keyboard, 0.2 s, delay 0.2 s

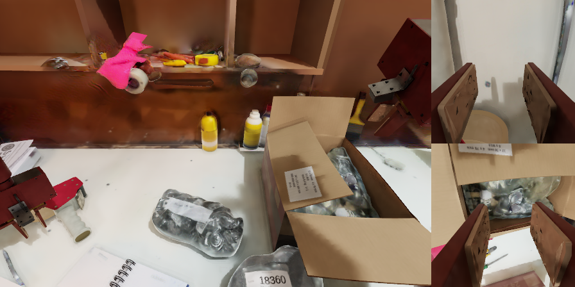R 291 161 322, 2 94 35, 7 -35 94, 27. L -454 457 321, 0 100 0, -62 -1 -78, 30. Base. Camera 535, 0 54 84, 100 -1 0

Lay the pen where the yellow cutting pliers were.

R> x1 L> a11 r4 s21 q1 x2 B 0 0 0.2
